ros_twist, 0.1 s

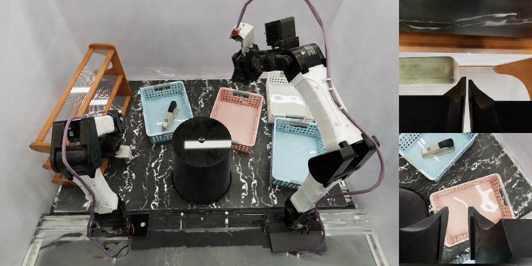R 375 -105 365, 56 62 -55, 79 -61 12, 27. L 262 457 54, -7 56 -82, -99 -11 2, 0. Camera -199 21 864, 57 0 -82, -2 -100 -1

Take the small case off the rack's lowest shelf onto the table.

right_twist: {linear: {x: 0.000, y: 0.000, z: 0.000}, angular: {x: 0.00, y: 0.00, z: 0.00}}
right_gripper: {position: 0.026}
left_twist: {linear: {x: -0.008, y: 0.004, z: -0.004}, angular: {x: 0.01, y: 0.04, z: 0.02}}
left_gripper: {position: 0.040}
